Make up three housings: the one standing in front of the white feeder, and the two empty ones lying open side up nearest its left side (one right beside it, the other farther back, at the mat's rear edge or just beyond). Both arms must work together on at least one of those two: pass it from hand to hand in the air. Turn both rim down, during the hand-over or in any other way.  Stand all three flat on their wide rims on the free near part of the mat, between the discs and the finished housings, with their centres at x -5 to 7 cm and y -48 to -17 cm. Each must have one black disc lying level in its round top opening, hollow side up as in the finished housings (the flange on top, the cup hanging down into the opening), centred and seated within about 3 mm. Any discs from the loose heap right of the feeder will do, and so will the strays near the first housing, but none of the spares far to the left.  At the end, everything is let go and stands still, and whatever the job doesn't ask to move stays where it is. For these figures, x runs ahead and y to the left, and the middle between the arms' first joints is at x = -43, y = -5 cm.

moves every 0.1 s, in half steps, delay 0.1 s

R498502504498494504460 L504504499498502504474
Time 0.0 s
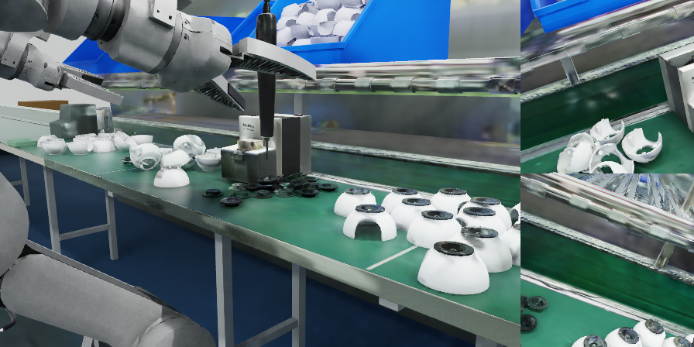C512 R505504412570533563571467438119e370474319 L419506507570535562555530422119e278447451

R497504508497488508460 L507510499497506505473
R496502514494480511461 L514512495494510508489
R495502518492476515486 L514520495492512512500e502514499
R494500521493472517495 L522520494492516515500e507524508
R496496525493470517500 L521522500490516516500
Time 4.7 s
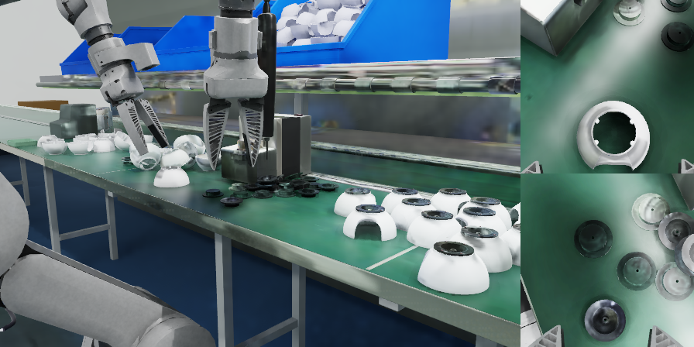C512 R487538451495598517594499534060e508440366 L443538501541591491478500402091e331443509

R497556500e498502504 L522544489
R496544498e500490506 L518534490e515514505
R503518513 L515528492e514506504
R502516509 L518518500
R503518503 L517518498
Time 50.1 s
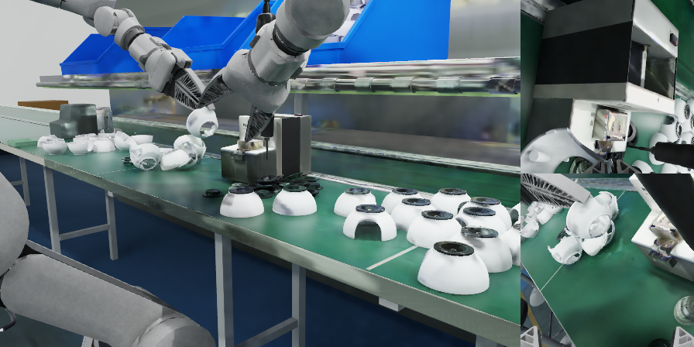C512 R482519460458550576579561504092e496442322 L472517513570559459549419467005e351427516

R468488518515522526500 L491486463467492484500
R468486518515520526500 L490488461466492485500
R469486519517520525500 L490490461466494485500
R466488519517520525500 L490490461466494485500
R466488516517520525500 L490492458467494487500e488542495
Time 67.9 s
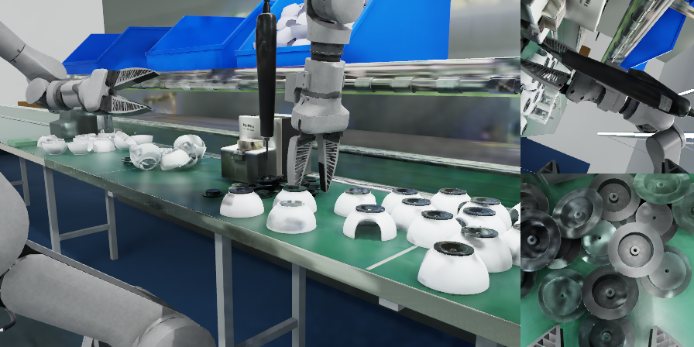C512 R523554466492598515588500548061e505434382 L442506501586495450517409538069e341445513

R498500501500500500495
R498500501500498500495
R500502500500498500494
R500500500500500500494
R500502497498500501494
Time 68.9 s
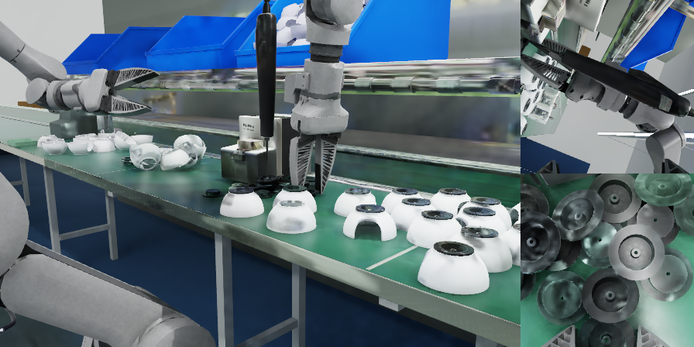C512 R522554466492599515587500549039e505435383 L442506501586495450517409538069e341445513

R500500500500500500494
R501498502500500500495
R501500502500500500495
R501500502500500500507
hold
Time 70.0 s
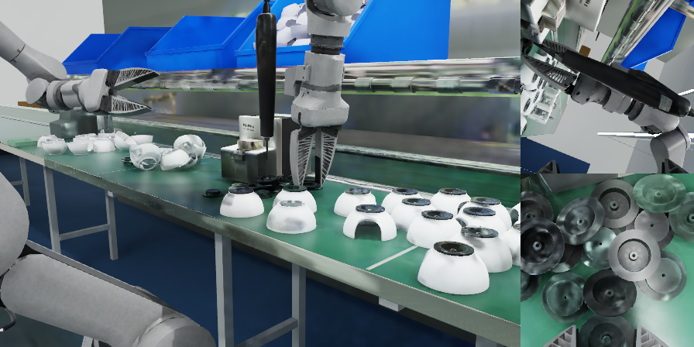C512 R522549466492599515587500549039e505432381 L442506501586495450517409538069e341445513

R497424463
R490436434
R486464424500504500500e514476416
R485486428e509496420
R484500434
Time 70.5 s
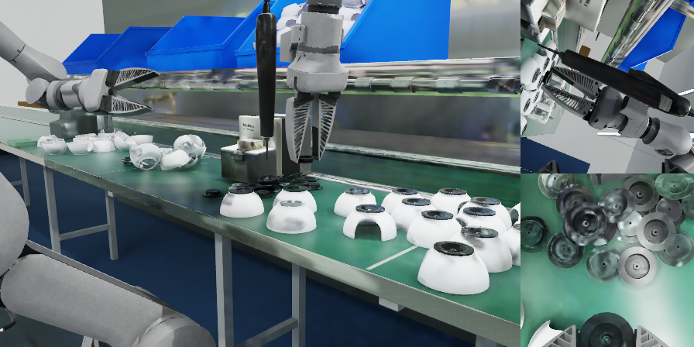C512 R519535454492599515587500549039e507422368 L442506501587495450517409538069e341445513

R486500433
R488502428500504500500
R487500434
R486500435
R486500433
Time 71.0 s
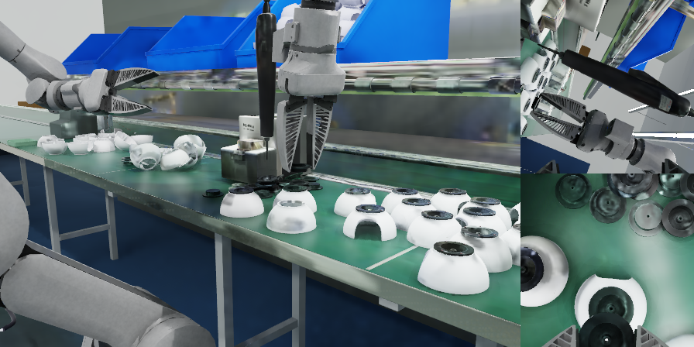C512 R515536438491598515588500547039e507421351 L442506501587495450517409538069e341445513

R486500435500504497500e486518430
R488504450e487522442
R488510460
R491512465
R495508473
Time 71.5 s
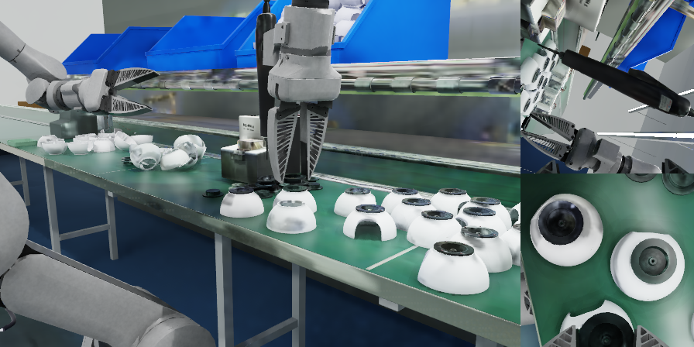C512 R511538424493599515589499546039e505424338 L442506501587495450517409538069e341445513

R498510483
R501514492
R499516496
R498516494
R498514494
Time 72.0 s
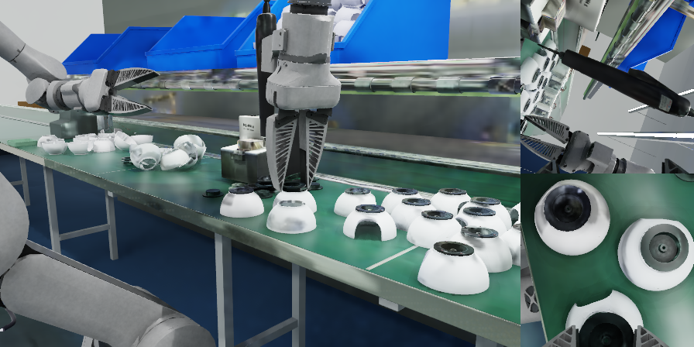C512 R511540422493599515589499546039e504426335 L442506501587495450517409538069e341445513

R499514496
R499516496
R500512494
R500506494
R500504497
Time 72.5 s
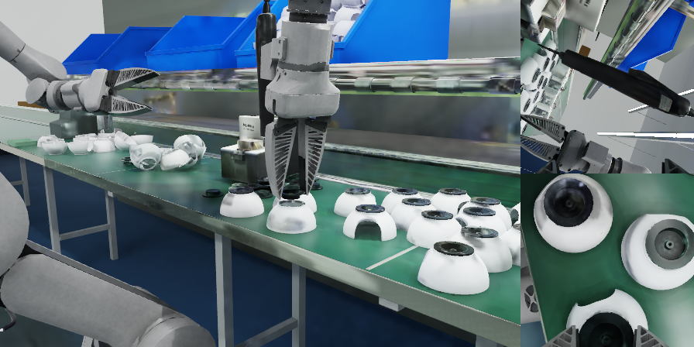C512 R511543421493599515589499546039e504427335 L442506501587495450517409538069e341445513

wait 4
R502502496
R503500495
R503500497
hold
R501502502
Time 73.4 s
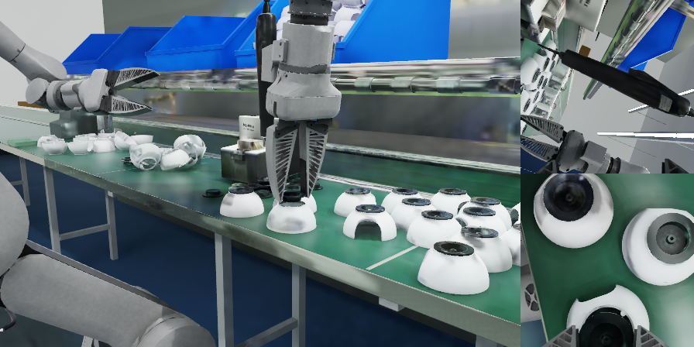C512 R511543420493599515589499546039e503427334 L442506501587495450517409538069e341445513

R500504500
R500506500
R500506500
R500506500
R501506502
R501506502
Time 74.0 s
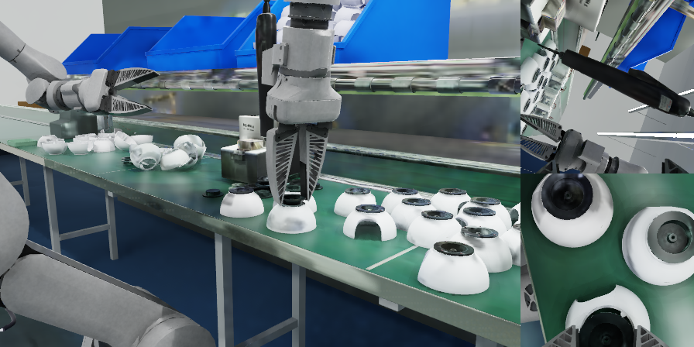C512 R511545420493599515589499546039e504427334 L442506501587495450517409538069e341445513

hold
hold
hold
R500500500500500500516
R500500500500500500516
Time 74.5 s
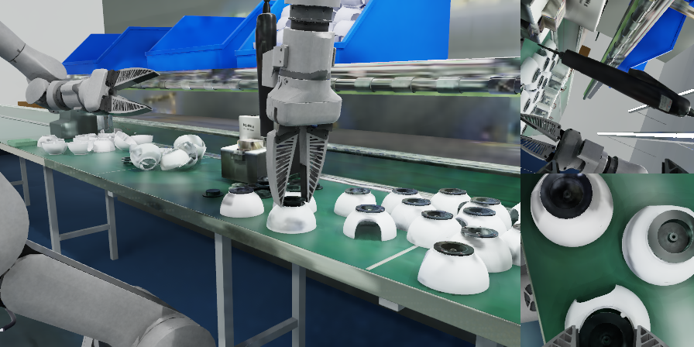C512 R511545420493599515589499546042e504428334 L442506501587495450517409538069e341445513

R500500500500500500509
hold
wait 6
R501486502
R501470502
R502446499500500500531
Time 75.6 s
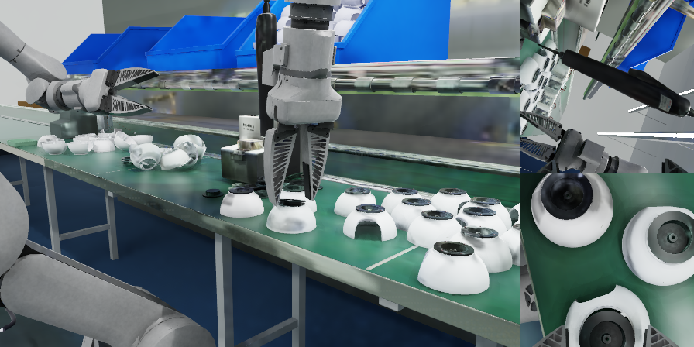C512 R511544420493599515589500546053e503427334 L442506501587495450517409538069e341445513

R502432496500500500531
R505422493500500500516
R506416492
R507426496
R506438498
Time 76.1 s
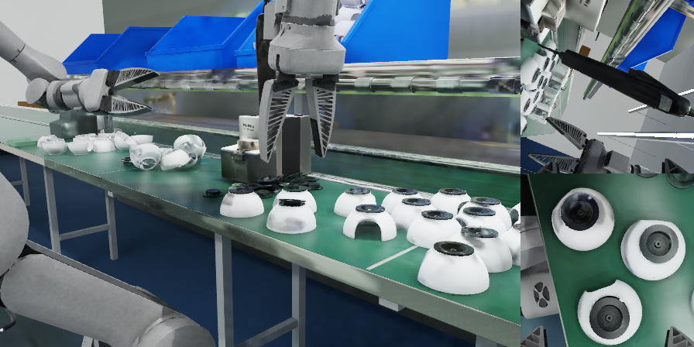C512 R512527419492599515589500546084e502422331 L442506501587495450517409538069e341445513

R502468496
R500490497
R497500497
R497500497
R497500497
R497500497
hold
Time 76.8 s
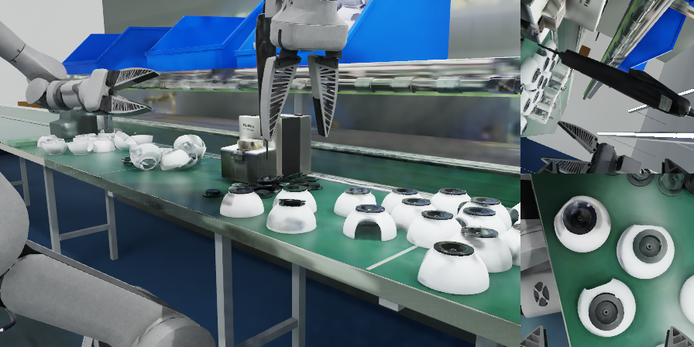C512 R512521419492599515589500546084e501419330 L442506501587495450517409538069e341445513

hold
hold
R500512500497506500495
R500526503492510499495
R501544507484518500494
R501558507480522502494
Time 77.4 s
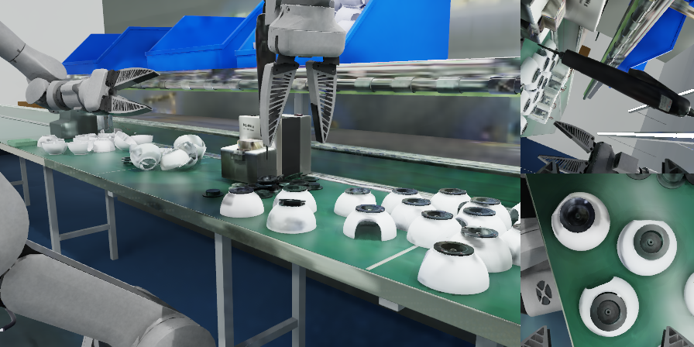C512 R512524419493599512591502540078e503419334 L442506501587495450517409538069e341445513

R498566501477522501494
R498562501479520503494
R498544501486514502494
R500534503490510501494
R498530504493508501494e504500534
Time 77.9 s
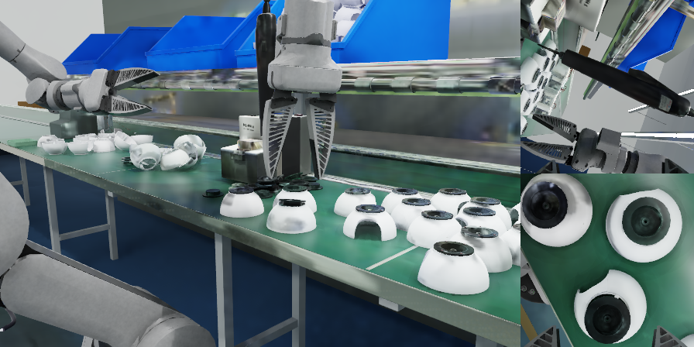C512 R512536420492600498597508524065e508422352 L442506501587495450517409538069e341445513

R498528504496506501494e502496530
R502514509499502498494
R502510509502500499494
R498514504500500500495
R498514504e499492508
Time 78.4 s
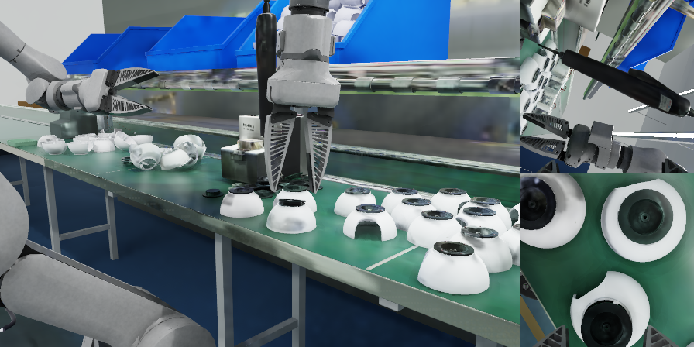C512 R512541420492600495598509520052e508422357 L442506501587495450517409538069e341445513

R498514504e498488507
R504506510
R504506507
R501510504
R500510503
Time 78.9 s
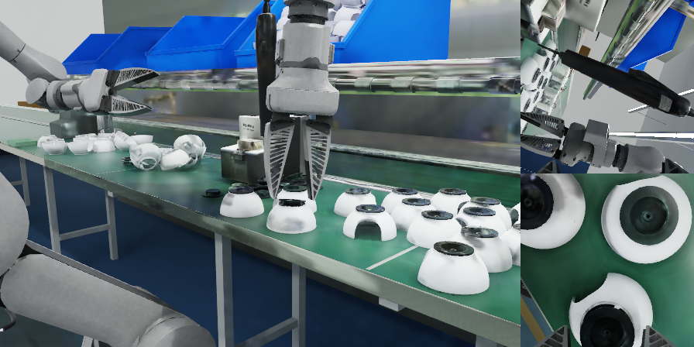C512 R511544420492600494598509520051e508421358 L442506501587495450517409538069e341445513

R500506503
R500502503e500490503
R500502503501500502495e500490503
R504498510503500500495
R504498507502500499494
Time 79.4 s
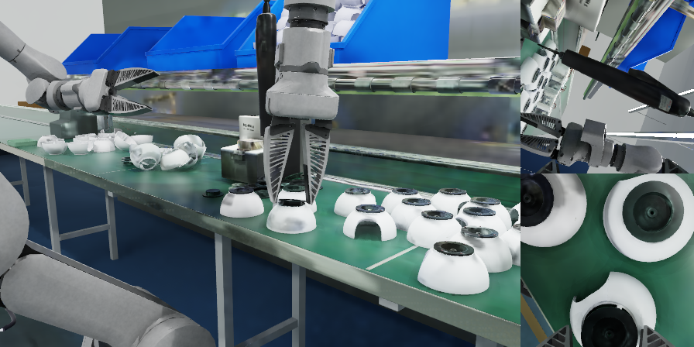C512 R511545419492599494597509520046e508421359 L442506501587495450517409538069e341445513

R501498507502500499494
R497500503501500502494
R498500501501500502494
R501500502500500500494
R502500499499500498495
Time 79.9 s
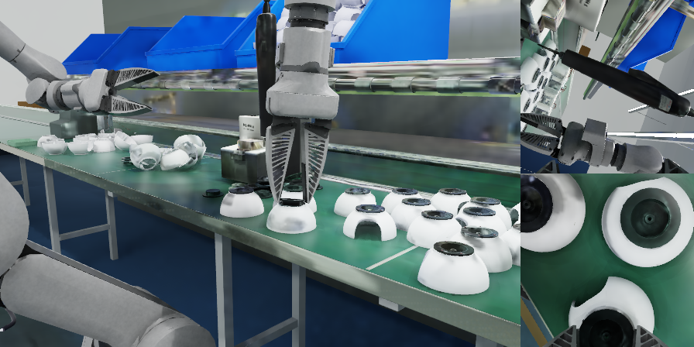C512 R511545420491600495597509520038e508421359 L442506501587495450517409538069e341445513

R502500499500500500495
R500500497500500500507
hold
hold
hold
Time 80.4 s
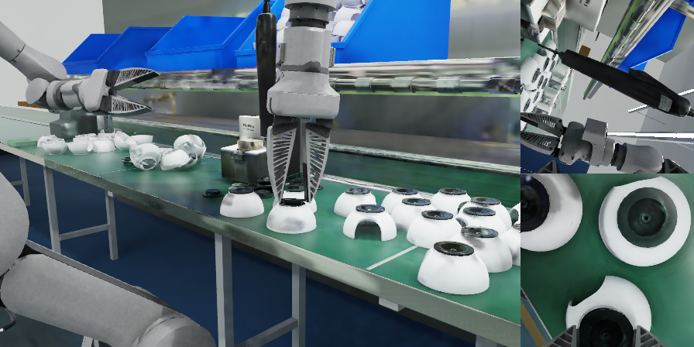C512 R512545420492600495598509520038e508421358 L442506501587495450517409538069e341445513

hold
R499500498503500500500
R499498498507500499500
R501496502509500498500
R501496502509500498500
R501496502509500498500
R501496502509500498500
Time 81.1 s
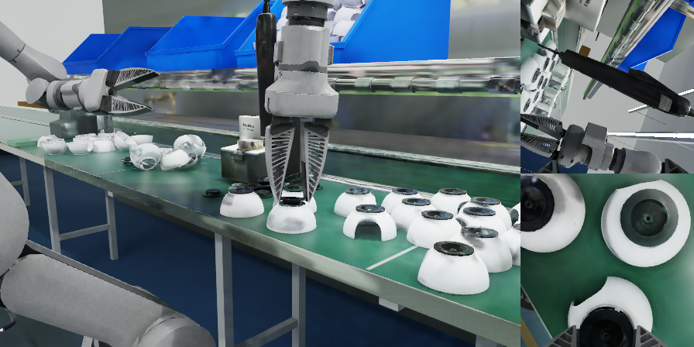C512 R511544420493600500598507521038e508421353 L442506501587495450517409538069e341445513

R501496502509500498500
R501496502509500498500
R501496502509500498500
R501496502509500498500
R500496503507500499500
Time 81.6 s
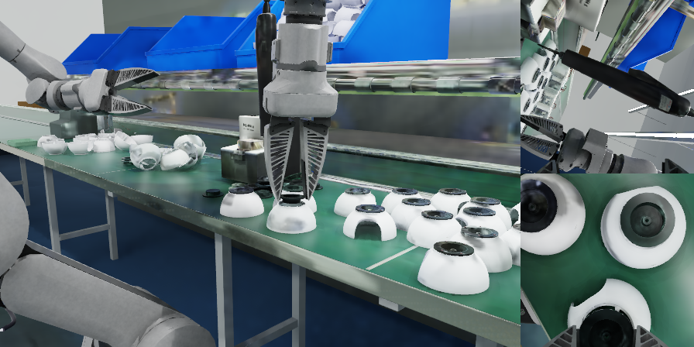C512 R511544420495600507598504521038e506422346 L442506501587495450517409538069e341445513

R501496504507500499500
R503496503509500498500
R501496502510500499500
R500496503510500499500
R498496504509500498500
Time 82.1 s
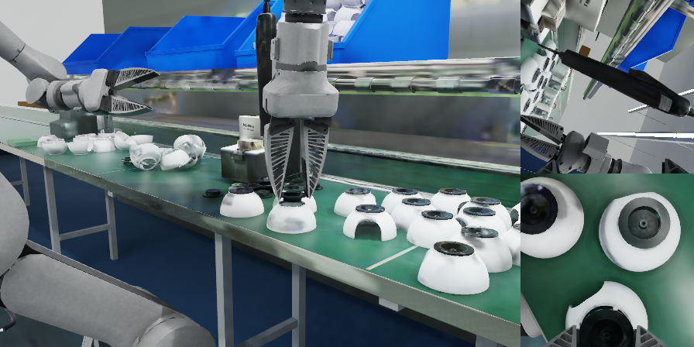C512 R511543420496599514598501521038e505423339 L442506501587495450517409538069e341445513

R500496503506500498500
hold
hold
hold
hold
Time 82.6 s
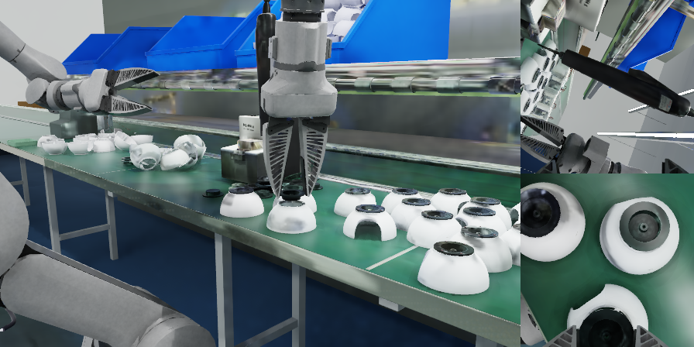C512 R511543420497599517598500521038e504424336 L442506501587495450517409538069e341445513

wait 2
R500502500
R500504500
R499506498
R499508498
R499508498
R500508497
R500508497
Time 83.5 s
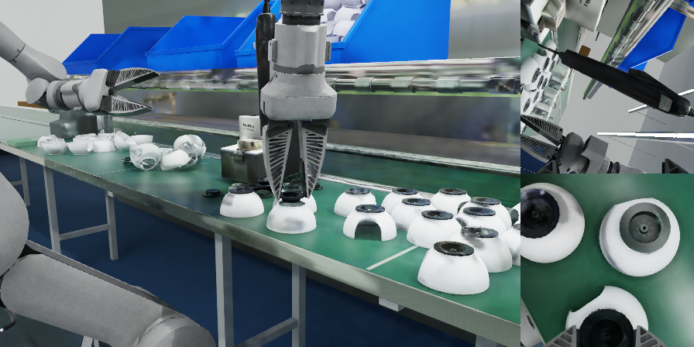C512 R511543421497598517598499521038e504424335 L442506501587495450517409538069e341445513

R502508499
R502506499
R502506499
R502504499
hold
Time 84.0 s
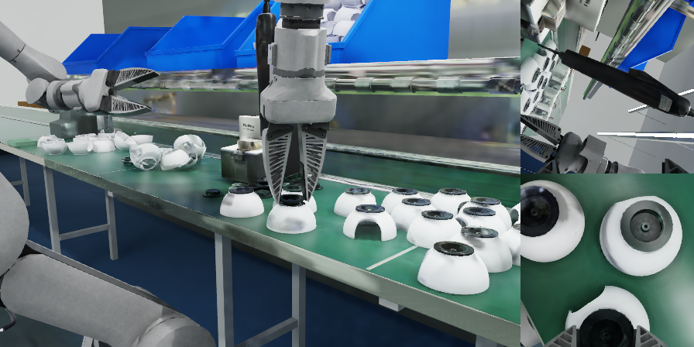C512 R511545421497598517598499521038e504425336 L442506501587495450517409538069e341445513

R502502499500502500517
R502502499500502500517
R499502498498500501510
hold
hold
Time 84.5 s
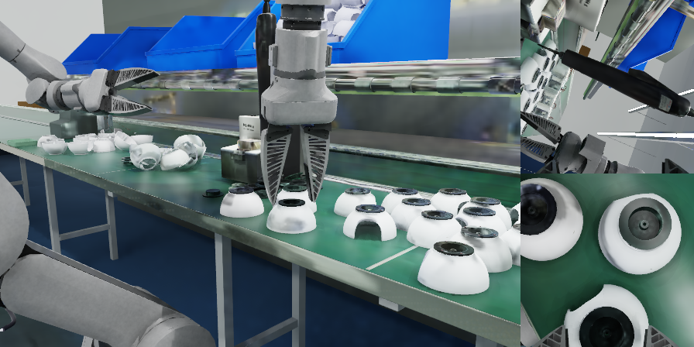C512 R511545420497599517598500521054e504425336 L442506501587495450517409538069e341445513

hold
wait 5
R501484502
R501468502
R503446500502500499531
R500432497502500499531
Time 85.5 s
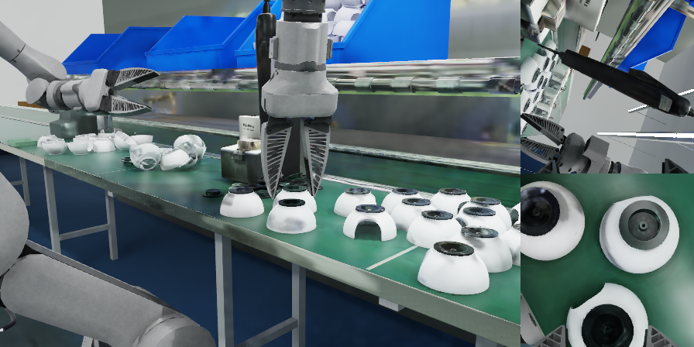C512 R511541420496599516598500521061e504423335 L442506501587495450517409538069e341445513

R505420496502500499515
R505414496
R507424496
R509436498
R507464499
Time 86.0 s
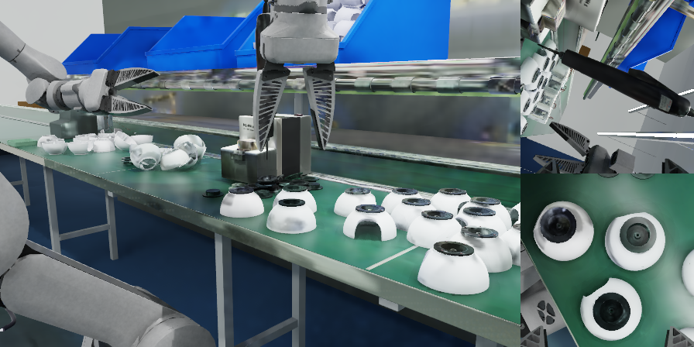C512 R511523418496599516598501521083e501418331 L442506501587495450517409538069e341445513

R504486502
R501496502
hold
hold
hold
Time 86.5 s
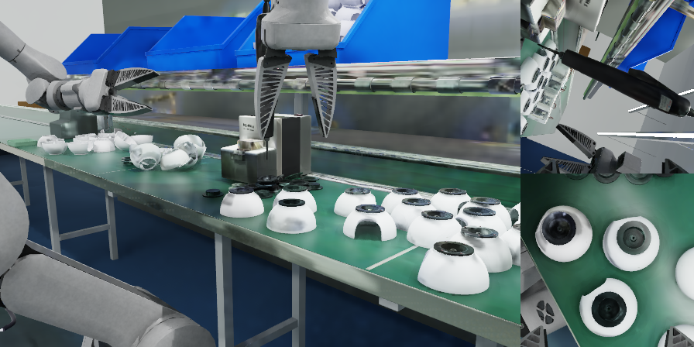C512 R511520418496599517598500521083e501416331 L442506501587495450517409538069e341445513

hold
hold
hold
hold
hold
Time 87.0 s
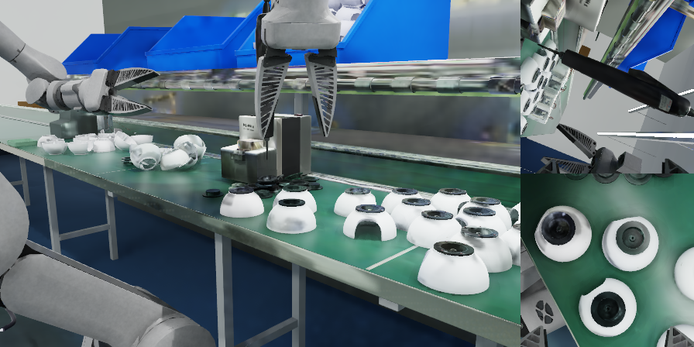C512 R511520418497599517598500521083e501416331 L442506501586495450517409538069e341445513

hold
hold
hold
hold
hold
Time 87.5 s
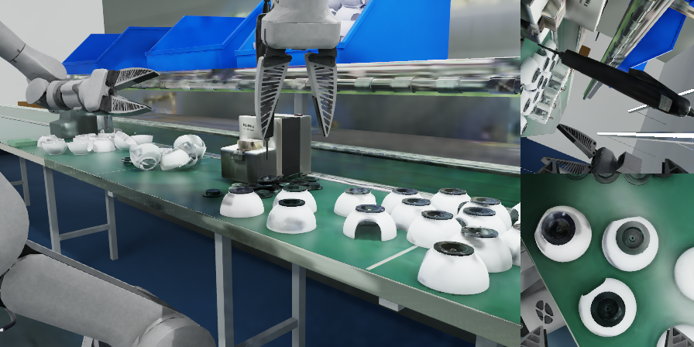C512 R511520418497599517598500521083e501416331 L442506501586495450517409538069e341445513

done
